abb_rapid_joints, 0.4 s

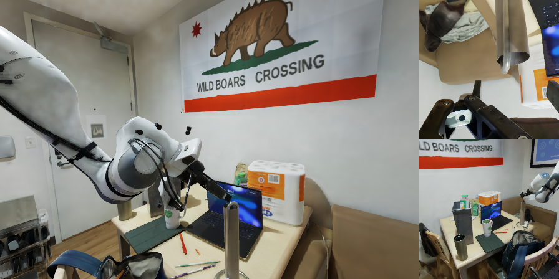R joints -33 8 -1 -128 -46 189 38, 619 -311 347, 68 -33 -66, 43 90 -1, 78. Camera 211 -619 582, 75 66 -12, 66 -75 -2
MoveAbsJ [-33.1,8.3,-1.1,-128.2,-45.7,188.6,37.6], vmax, fine, tool0;
g_MoveTo 77.6;

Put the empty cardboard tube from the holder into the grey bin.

MoveAbsJ [-10.2,20.5,-24.7,-124.4,-39.5,197.2,37.3], vmax, fine, tool0;
g_MoveTo 71.9;
